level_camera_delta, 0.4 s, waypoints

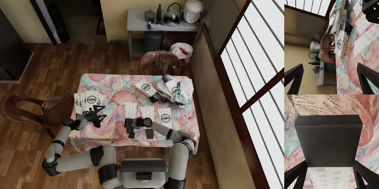R -64 1249 524, -26 92 29, -96 -28 3, 69. L -239 1059 539, 83 21 52, -1 93 -36, 79. Camera 1318, 2 84 54, 100 -2 0

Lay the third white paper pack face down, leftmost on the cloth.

R498533490507494470482 L491502499498500500501
